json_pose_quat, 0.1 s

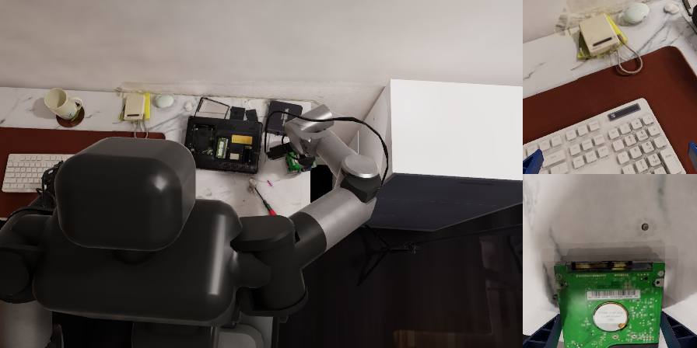R 374 -312 23, 0 0 -100, 96 29 0, 70. L 243 325 168, 79 -20 -58, -28 -96 -5, 102. Camera -47 -203 1247, 28 2 -96, 6 -100 0
{"right": {"position": [0.374, -0.312, 0.023], "rotation": [0.001, -0.595, -0.804, -0.001], "gripper": 0.070}, "left": {"position": [0.243, 0.325, 0.168], "rotation": [0.044, 0.879, -0.137, 0.455], "gripper": 0.102}}

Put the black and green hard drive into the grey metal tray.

{"right": {"rotation": [0.001, -0.595, -0.804, -0.002], "gripper": 0.085}}
